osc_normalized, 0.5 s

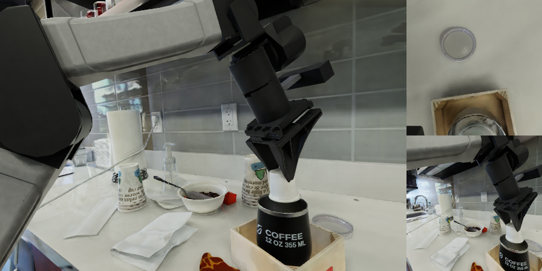R 436 -173 171, 47 -19 -86, -38 -93 0, 30. Camera 118 -324 272, 69 72 -9, 72 -69 -7

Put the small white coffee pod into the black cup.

[0.016, -0.009, -0.290, 0.033, 0.080, -0.002, 0.37]
